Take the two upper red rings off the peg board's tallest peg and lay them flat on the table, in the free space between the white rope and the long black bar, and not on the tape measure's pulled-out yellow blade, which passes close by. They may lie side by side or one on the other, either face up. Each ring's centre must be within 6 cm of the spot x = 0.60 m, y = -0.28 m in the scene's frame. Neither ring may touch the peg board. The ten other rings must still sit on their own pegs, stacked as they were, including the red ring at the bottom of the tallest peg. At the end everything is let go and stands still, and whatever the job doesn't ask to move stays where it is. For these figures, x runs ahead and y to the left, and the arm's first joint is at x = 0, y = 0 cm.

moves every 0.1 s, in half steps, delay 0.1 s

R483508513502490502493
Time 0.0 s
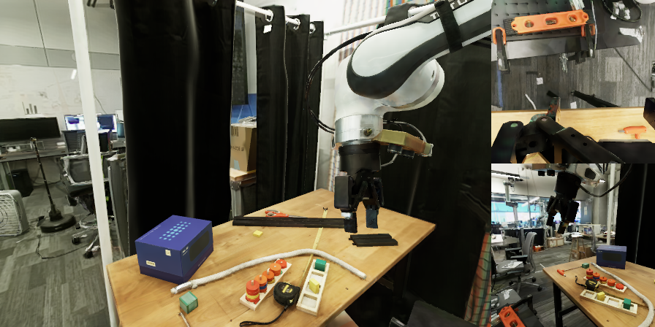C515 R555563350498593464424476440079e632469286

R467518524504482502493
R445528541508470504494
R431536554508464504500
R429536556508462504500
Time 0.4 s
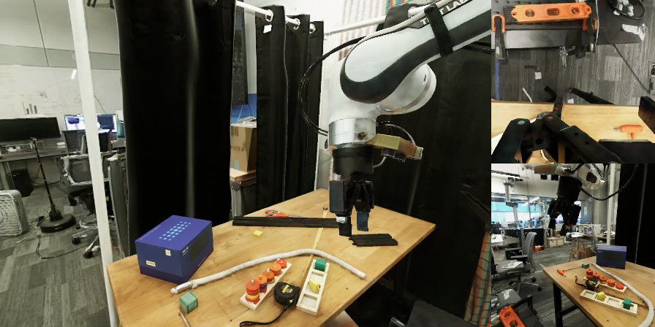C515 R550565353499594467431475432071e628467290

R426540562508462502500
R426540564508460502500
R428540564508462502500
R426542566510460503500
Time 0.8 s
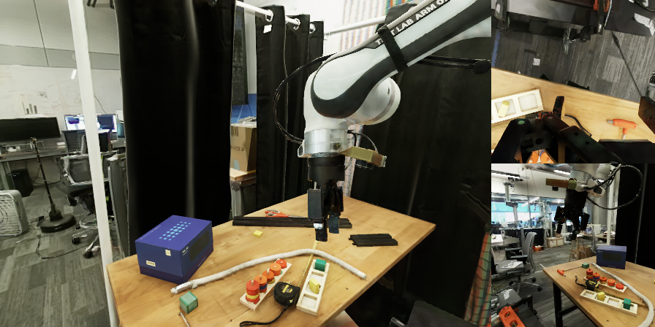C515 R539571360501595470444476421071e618464300

R426544568510460505500
R426542566510460505500
R426544564510460505500
R426546564510458503500
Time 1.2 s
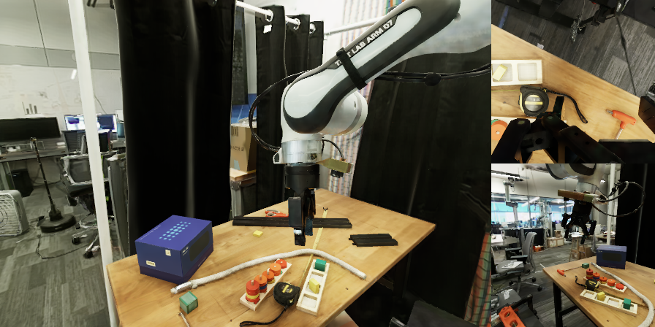C515 R529578367503597474460478411071e607463309

R428546562510460503500
R428550562512458505500
R426552564512456505500
R439546554510462505500
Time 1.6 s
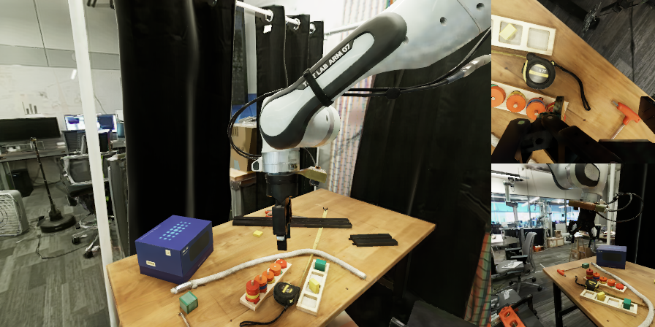C515 R520585375505598480478481404071e596465317

R439550554510458505500
R437554554512452507500
R451540545510462505500
R453544541512460505500
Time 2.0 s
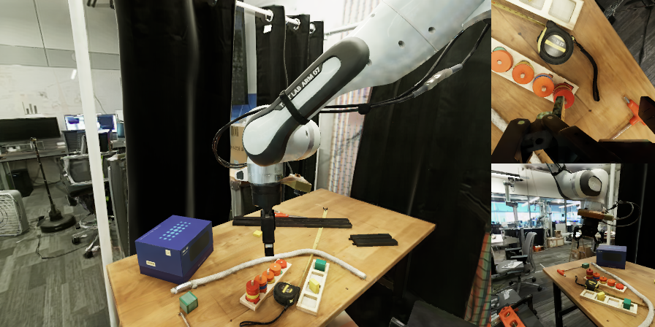C515 R512592381505599485497485401071e588467323

R458542538512458507500
R464534532510464507500
R470534528510462507500
R474532527510462505500
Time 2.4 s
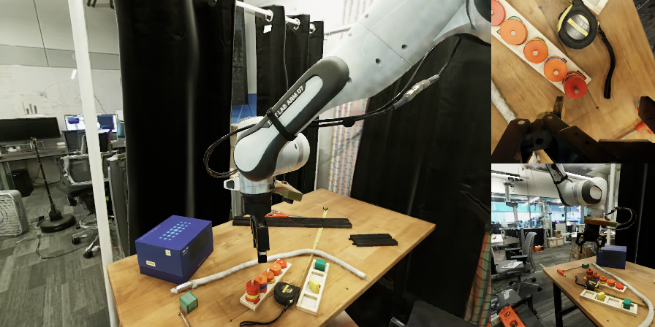C515 R507598384505599489514489402071e582470326

R476530525510464505500
R483520519508474504500
R485518515508474504500
R487514515508472504500
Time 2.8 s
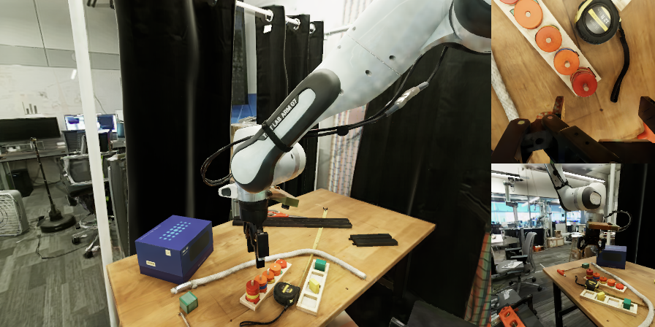C515 R505602386504600493528492404071e579471328

R489514513510470505500
R491516512510470507500
R495518510510470507500
R500520506510468507500
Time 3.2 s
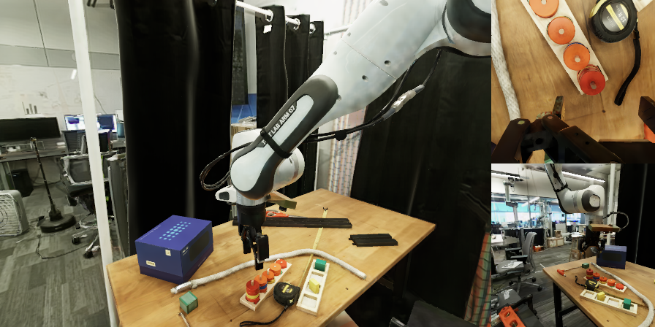C515 R503605387502600497540496409071e578472329

R504516504508474504500
R504508504506482502500
R504502504504490502500
R504498506504494502500
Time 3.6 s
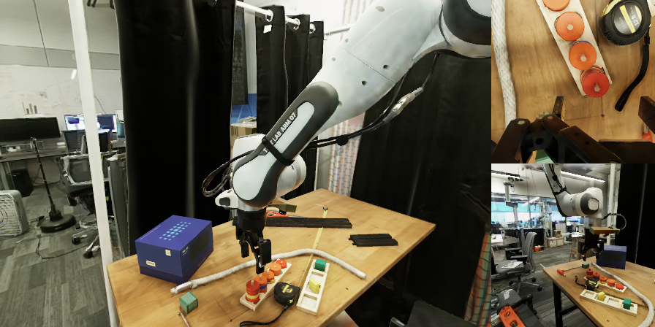C515 R503607387501600499548498412071e577472329

R504498506502494502500
R504498504502494502500
R506498504
R506498502
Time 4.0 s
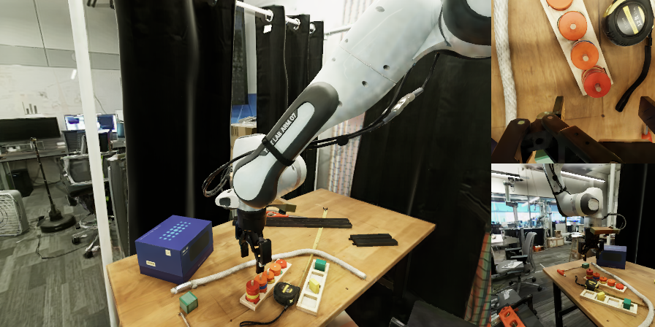C515 R503607388501600499550499413071e578472329

R504498500
R502496498
R500496498
R500496498
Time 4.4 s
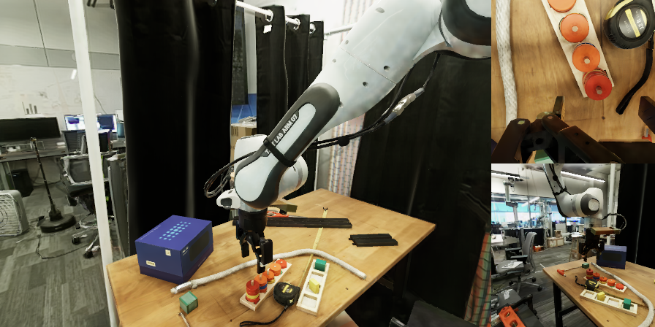C515 R503607388500600500551499414071e578472329

R502496498
R502496498
hold
hold
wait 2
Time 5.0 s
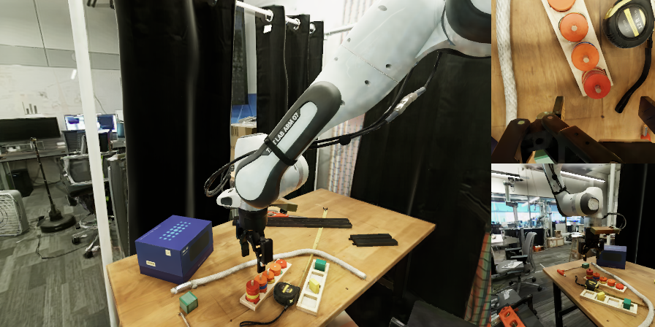C515 R503607388500600500551500414071e578472329

hold
R498526494
R497548490
R495548490
R492558492
R490558497
R490556499
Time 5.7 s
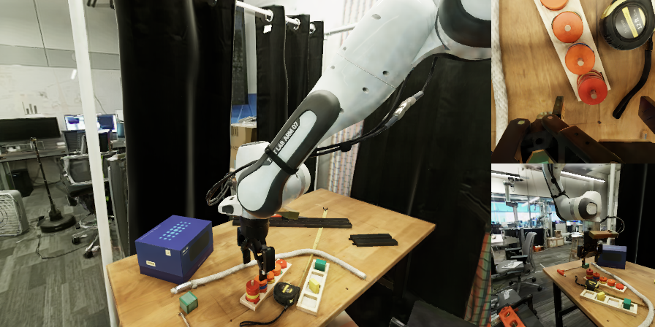C515 R504612386500600500551499414071e576473330

R490546501
R490542501
R490536503
R488534503
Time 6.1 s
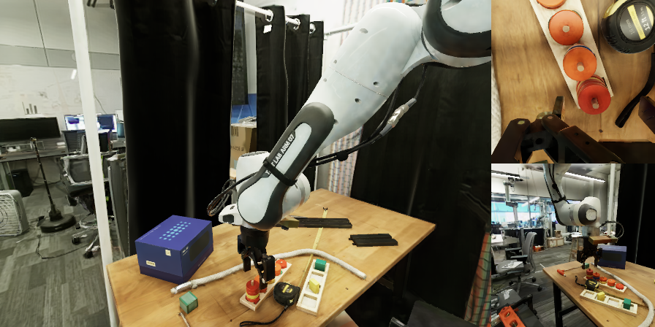C515 R504618386501600500551499414071e574475332

R488532503
R488528503
R488528503
R488530503
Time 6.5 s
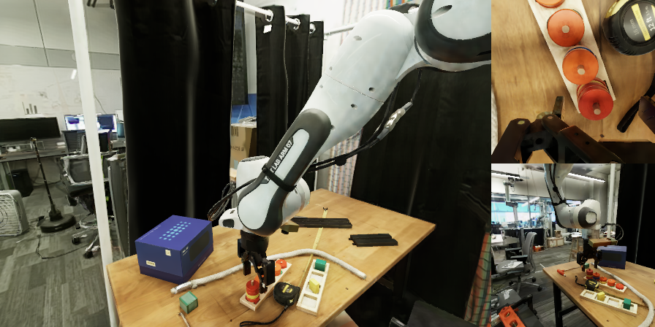C515 R504620386501600500551500414071e572476333

R488526503
R488522503
R488516503
R488514505
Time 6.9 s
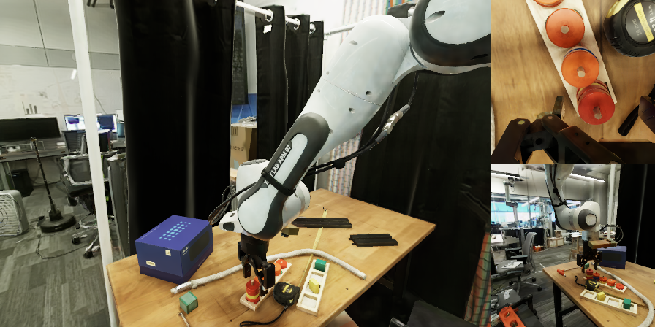C515 R504622385501600500551500414071e571477334

R488512505
R490508503
R492504504
R494502500
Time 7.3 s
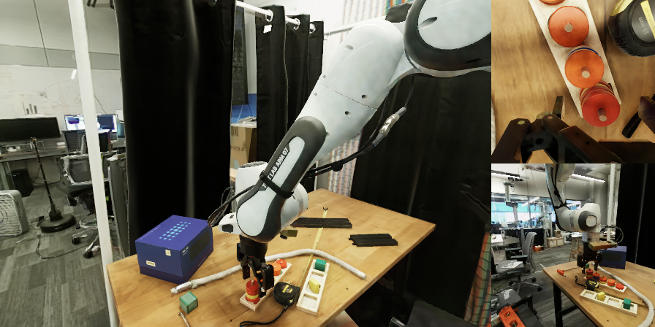C515 R503623386501600500551500414071e570478335

hold
hold
R500498496
hold
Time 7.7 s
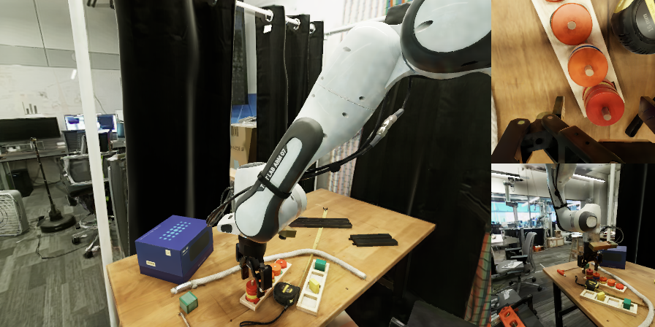C515 R502624386500600500551500414071e570479335

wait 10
R504498500
R504498500
R504498500
R504498500
R504498500500500500460
R504498500500500500460
R504498500500500500460
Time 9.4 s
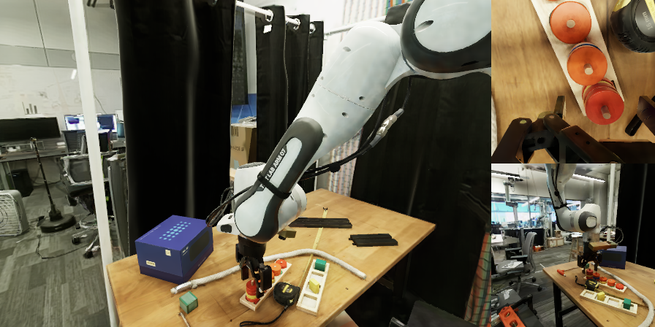C515 R502624386500600499550500414060e570479335

R504498500500500500460
R504498500500500500460
R502498500500500500460
R502500500500500498463
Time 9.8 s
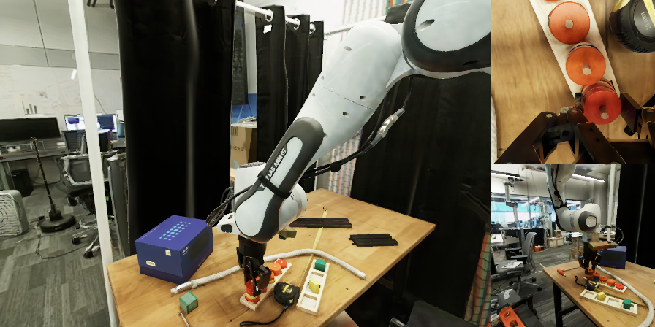C515 R502623386500600499550500414036e570478335

R502500500500500498463
R500500500500500498463
hold
hold
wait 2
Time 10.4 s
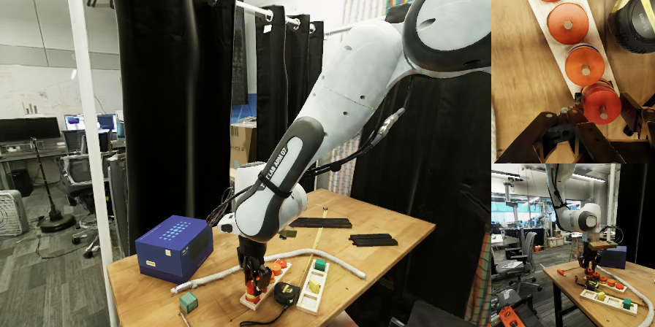C515 R503623386500600499550499413036e570478335

R502488500
R504476498
R504460498
R504446500
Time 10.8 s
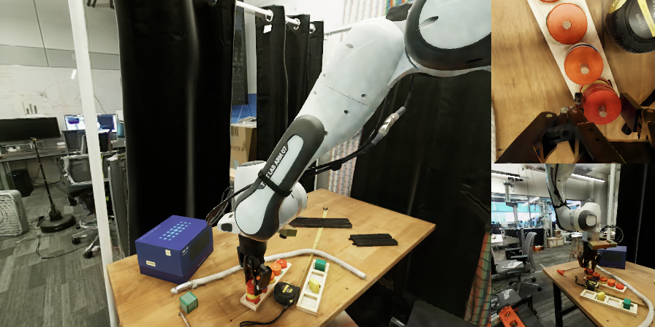C515 R503621385501600499550499413036e571477334

R504440500
R504438500
R502444502
R500452504
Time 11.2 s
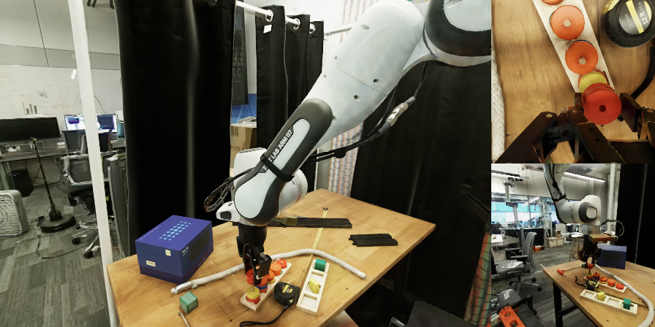C515 R503612385501600499550498413036e575474331

R500472504
R500486504
R500498504
R500504504
